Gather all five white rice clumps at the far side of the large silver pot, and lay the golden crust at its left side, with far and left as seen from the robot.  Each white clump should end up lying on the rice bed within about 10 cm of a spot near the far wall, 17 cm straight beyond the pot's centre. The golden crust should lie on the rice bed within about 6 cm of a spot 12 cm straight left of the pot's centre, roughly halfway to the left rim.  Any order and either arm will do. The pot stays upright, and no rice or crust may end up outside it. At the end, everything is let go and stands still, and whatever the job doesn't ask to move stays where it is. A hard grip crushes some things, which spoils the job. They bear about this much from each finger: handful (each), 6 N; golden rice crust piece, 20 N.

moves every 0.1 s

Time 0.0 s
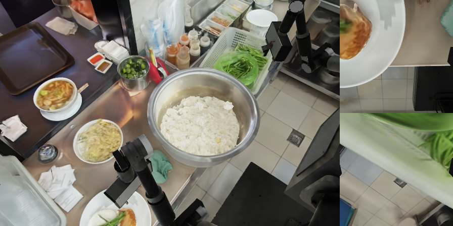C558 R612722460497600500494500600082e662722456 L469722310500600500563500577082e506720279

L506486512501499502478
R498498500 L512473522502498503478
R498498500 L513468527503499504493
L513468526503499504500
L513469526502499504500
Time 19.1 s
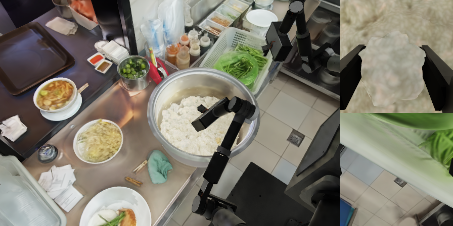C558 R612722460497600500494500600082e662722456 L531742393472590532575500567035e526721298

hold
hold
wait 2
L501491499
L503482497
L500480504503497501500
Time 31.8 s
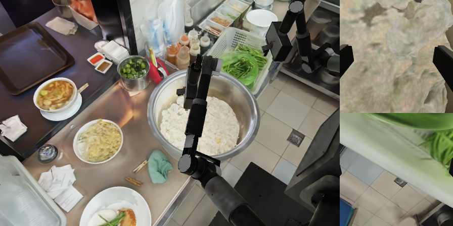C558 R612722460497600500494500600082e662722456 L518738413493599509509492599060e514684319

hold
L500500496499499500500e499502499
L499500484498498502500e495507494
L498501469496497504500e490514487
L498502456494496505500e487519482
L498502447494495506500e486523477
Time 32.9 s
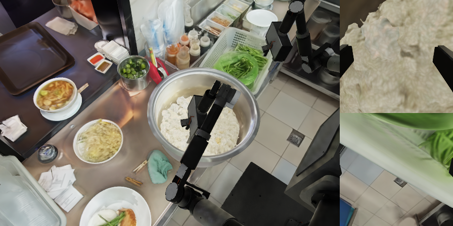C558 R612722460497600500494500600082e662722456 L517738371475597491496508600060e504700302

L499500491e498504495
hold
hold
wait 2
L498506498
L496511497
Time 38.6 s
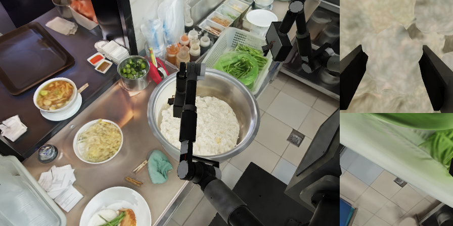C558 R612722460497600500494500600082e662722456 L510747405500600501515499599035e514688317

L500504500
L500502500500500500512
L500501500500500500512
hold
hold
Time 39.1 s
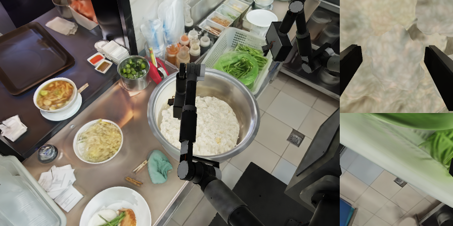C558 R612722460497600500494500600082e662722456 L511748405501600501515499599046e514688317

hold
hold
L500487500
L500474499
L503475497498495498514e494484503
L507481493495490496513e496483505
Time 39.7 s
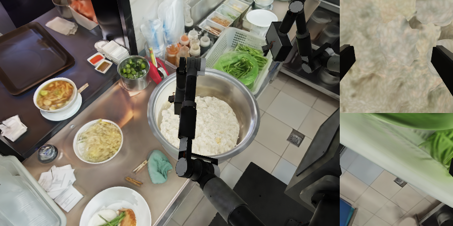C558 R612722460497600500494500600082e662722456 L512740403503600498510502599059e512685318

L503489495497494498500
L500497499
hold
hold
hold
L504500499e501501500
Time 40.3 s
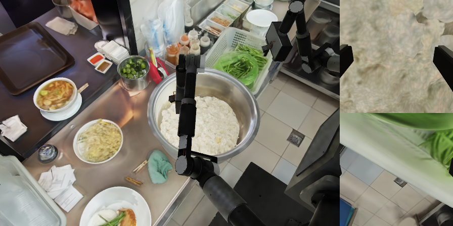C558 R612722460497600500494500600082e662722456 L513738403504600496507503600060e512683318

L513499494499499499500e501508497
L524498486498498498500e502515494
L533497479498498498500e502523490
L538496472498498498500e503528488
L541494466499498498500e504531485
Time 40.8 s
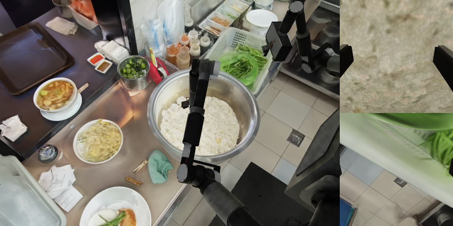C558 R612722460497600500494500600082e662722456 L528735392507600493503507600060e514693314

L539494461499498498500e505531484
L536494458499498499500e507530484
L531494459499498500500e508527485
L524494464e507523487
L516496472500499499500e505517490
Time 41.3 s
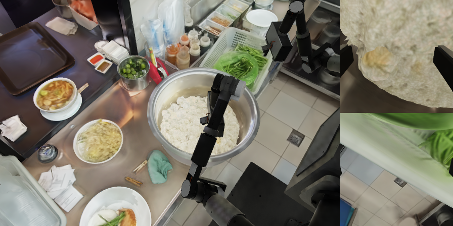C558 R612722460497600500494500600082e662722456 L544732371509599492499508600060e517706307

L510497484e503510494
L503500494e502504498
hold
hold
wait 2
L502500500500503500500e499498500
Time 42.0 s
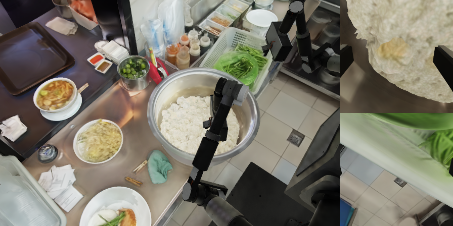C558 R612722460497600500494500600082e662722456 L546732368509599492500508600060e517708305

L505500501501511498500e493495500
L507501502503521496500e486490498
L508501501503526495500e482487497
L509501499503526495500e482486497
L507501498503522496500e484488497
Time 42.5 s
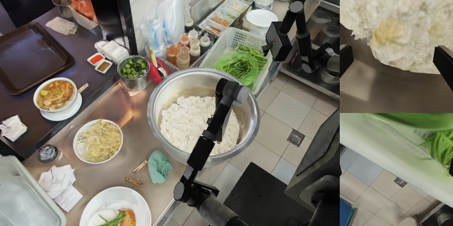C558 R612722460497600500494500600082e662722456 L551732368514599492540501592060e510704304

L503501498502513498500e490492498
L501500499500505499500e496497499
hold
hold
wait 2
L500506500
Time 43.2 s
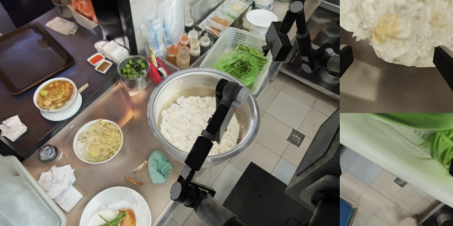C558 R612722460497600500494500600082e662722456 L552732368515598492548500588060e508703304

L500512500
L501514499
L501514499e513518495
L501514499e516520496
L503514500
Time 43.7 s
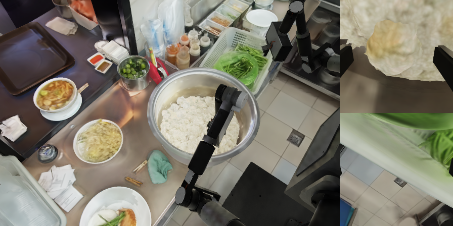C558 R612722460497600500494500600082e662722456 L552740368515598492548500588060e512709302

L502511499
L501508499
L501506499501500500490e510511498
L500504500501500500490e512511499
L501502500500500500478
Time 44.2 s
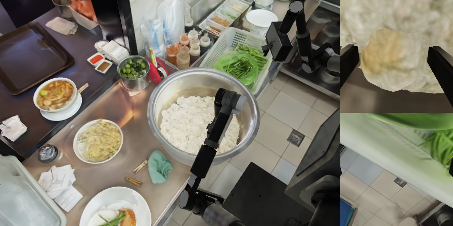C558 R612722460497600500494500600082e662722456 L552743367515599492548500588044e515712300

L501501500500500500480
L500500500500500500494
hold
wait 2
L500491501
L499482501
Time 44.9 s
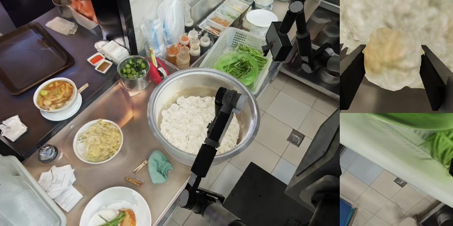C558 R612722460497600500494500600082e662722456 L552742367515599492548500588034e515712301

L490475502500492502500
L482473503500484503500
L488484503501490502500
L497496501
hold
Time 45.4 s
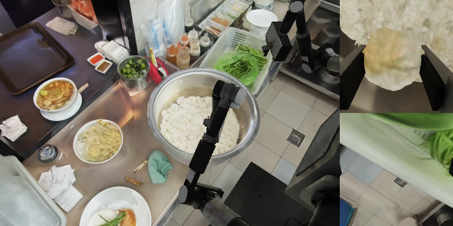C558 R612722460497600500494500600082e662722456 L547733368513599495535501594034e514709303

hold
hold
L494503502500496501500e498500498
L476508506499483503500e494501494
L455514509499470505500e488502488
L441518509500462507500e484502484
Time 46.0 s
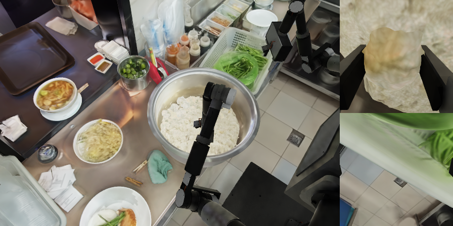C558 R612722460497600500494500600082e662722456 L538736371510599497511502599034e512709301

L436518505500461508500e484502483
L444514502501468507500e487501486
L463509500501480505500e491500490
L486503499500493502500e497500497
L497500499
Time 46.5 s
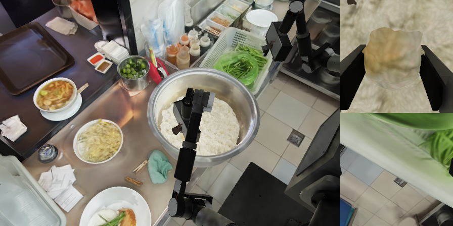C558 R612722460497600500494500600082e662722456 L514742372500600500464500593034e506710294

hold
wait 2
L499506501
L499512502
L498514501
L499509500
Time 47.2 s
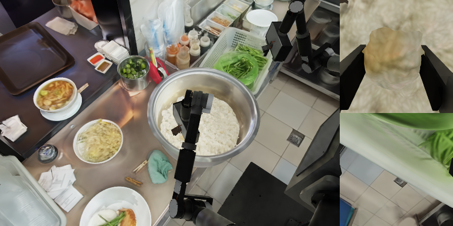C558 R612722460497600500494500600082e662722456 L514746373500600501463500593034e507711294

L500506500
L500507500
L500506500
L500504500
L500502500499500500514
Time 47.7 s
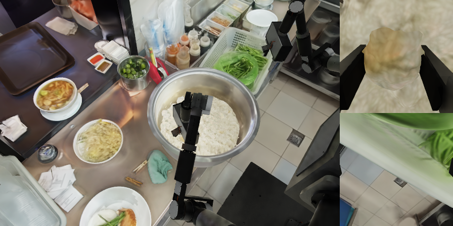C558 R612722460497600500494500600082e662722456 L514749373500600500463500593039e507712293

L500501500499500500514
hold
hold
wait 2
L500487500
L500474500
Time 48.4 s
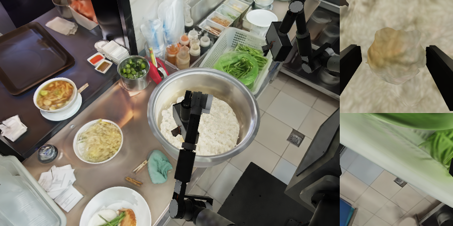C558 R612722460497600500494500600082e662722456 L514746373500600499464501593047e507710295

L498461512500507503535
L496452524500515506535
L498471517501509504510
L499492504
hold
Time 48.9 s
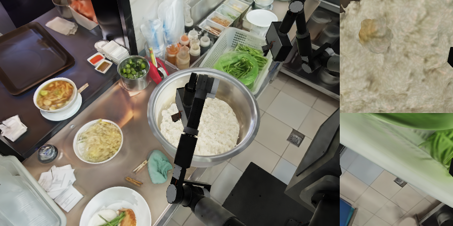C558 R612722460497600500494500600082e662722456 L513732379495600500476499597082e505699303

hold
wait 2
L498490507500503501500e499490507
L493466523500509504500e499467523
L490437538500516507500e501441537
L493421542499519508500e505426541
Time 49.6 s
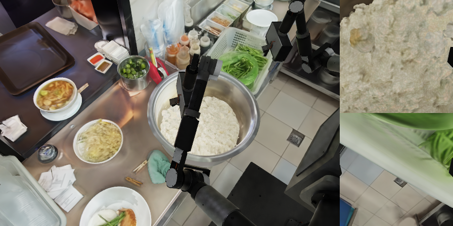C558 R612722460497600500494500600082e662722456 L510715389488599500493499600082e505685312

L497427534499516507500e509431533
L501450521499511505500e508454520
L501476509500504502500e504479508
L500495502
hold
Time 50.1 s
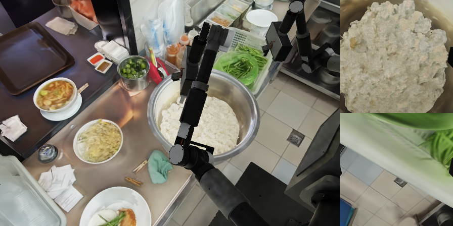C558 R612722460497600500494500600082e662722456 L510697397483598501506500600082e508667320

hold
hold
hold
hold
hold
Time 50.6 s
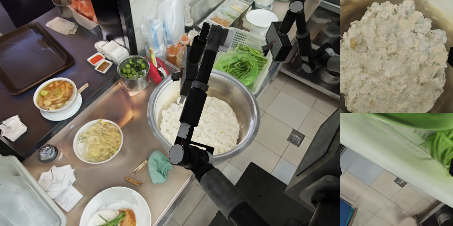C558 R612722460497600500494500600082e662722456 L510697397483598501506500600082e508667320

hold
hold
hold
hold
hold
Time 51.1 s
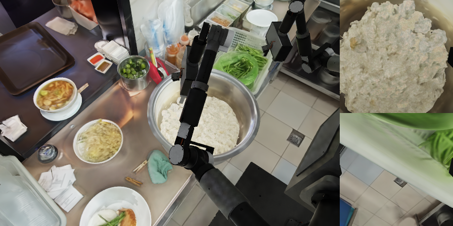C558 R612722460497600500494500600082e662722456 L510697397483598501506500600082e508667320

done
